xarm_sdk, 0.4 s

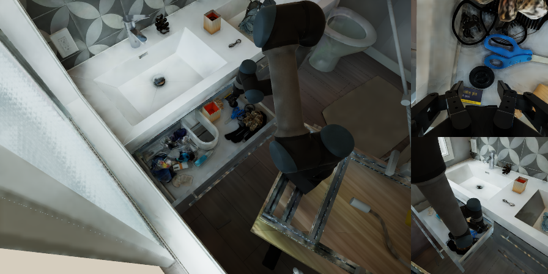R 522 -97 -218, 12 3 -99, -26 97 0, 57. Camera 4 596 983, 33 -31 -89, -65 -76 2
arm.set_servo_cartesian([522.5, -97.4, -217.8, 179.8, 7.1, -165.1])
arm.set_gripper_position(569)

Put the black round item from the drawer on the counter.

arm.set_servo_cartesian([523.3, -95.6, -226.6, 179.9, 6.9, -164.9])
